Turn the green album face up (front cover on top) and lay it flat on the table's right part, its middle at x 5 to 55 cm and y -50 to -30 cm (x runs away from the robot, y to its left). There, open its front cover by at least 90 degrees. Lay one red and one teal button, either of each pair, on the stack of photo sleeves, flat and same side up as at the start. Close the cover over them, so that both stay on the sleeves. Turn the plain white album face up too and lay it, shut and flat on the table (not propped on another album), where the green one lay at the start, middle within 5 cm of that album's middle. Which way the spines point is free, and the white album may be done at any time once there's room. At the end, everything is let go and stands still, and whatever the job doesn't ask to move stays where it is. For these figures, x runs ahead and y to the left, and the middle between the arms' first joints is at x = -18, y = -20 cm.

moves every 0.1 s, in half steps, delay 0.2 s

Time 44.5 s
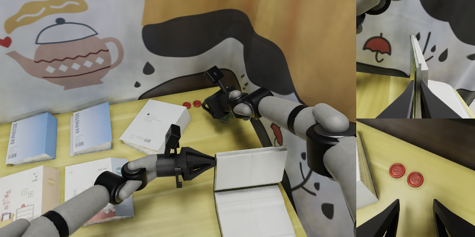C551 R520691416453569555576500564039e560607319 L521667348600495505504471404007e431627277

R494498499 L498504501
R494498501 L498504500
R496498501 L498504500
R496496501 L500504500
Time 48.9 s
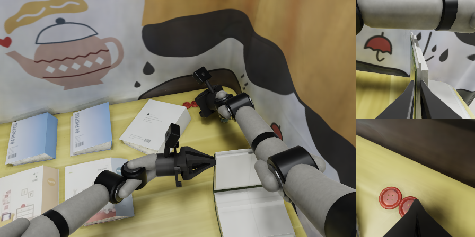C551 R512699426451565558576499565000e549628319 L521667348600496505504470405007e431627277

R500504498
R503504497
R501502496
R502504499
R502504499
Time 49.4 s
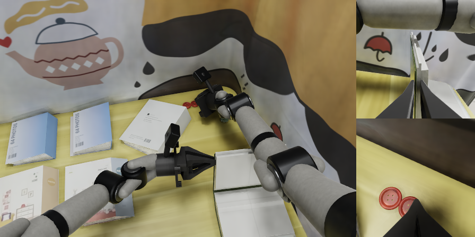C551 R512699426451565558576499565000e549628319 L521667348600496505504470405007e431627277

R502504499
R504504499
R502504499
R501504496
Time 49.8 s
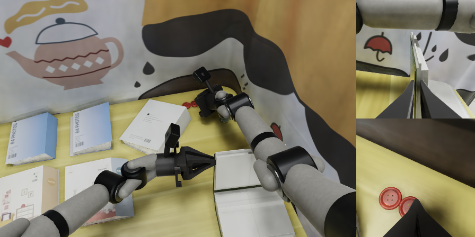C551 R512699426451565558576499565000e549628319 L521667348600496505504470405007e431627277

R503502497
R504504499
R504504499
R503504497
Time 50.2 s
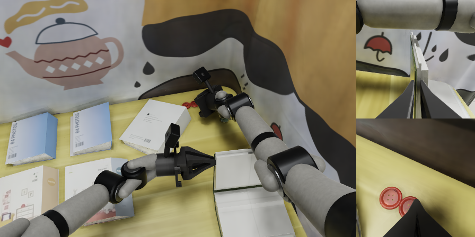C551 R511699426451565558576500565000e549628319 L521667348600496505504470405007e431627277

R504502499
R502504499
R502504499
R504502499
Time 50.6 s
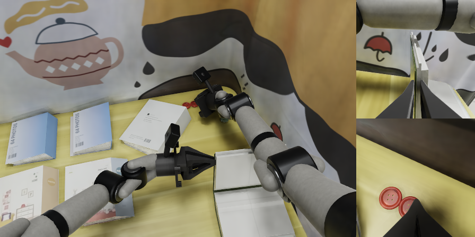C551 R511699426451565557576500565000e549628319 L521667348600496505504470405007e431627277

R504502499
R508502485495500495500
R513504470492498492500
R532504460483494484500
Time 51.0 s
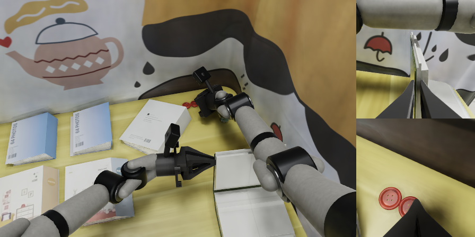C551 R511699425451566557576500565000e549627319 L521667348600496505504470405007e431627277

R544504455476494478500
R546504455474494471500
R541506456474492471500
R531506456476490472500e504478501
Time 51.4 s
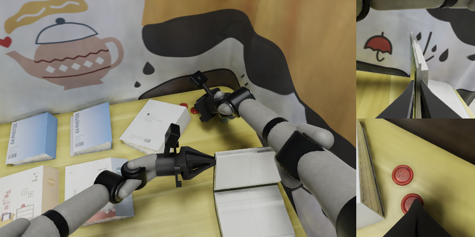C551 R512699417455577546572500570000e553617321 L521667348600496505504470405007e431627277

R526506453474488473500e496480501
R521506454474488473500
R517506455475488474500
R509494469485492484514
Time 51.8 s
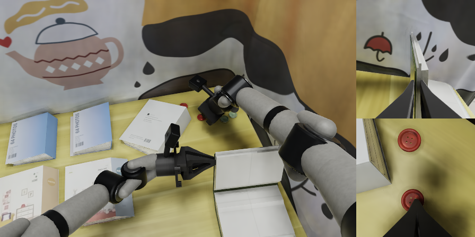C551 R518699409468590529567499574000e552612321 L521667348600496505504470405007e431627277

R502480484493496494507
R502470492498500500521
R504462501502500500516
R505456505504500501531
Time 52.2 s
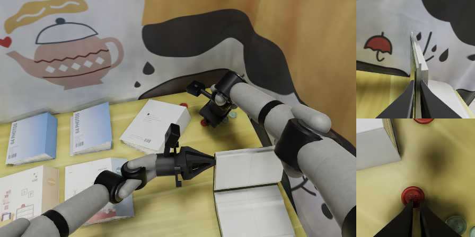C551 R521699402477596518564500577009e551609321 L521667348600496505504470405007e431627277

R502448511506498501522
R495454513508496502513
R492466515508498502500
R491478512506498501500
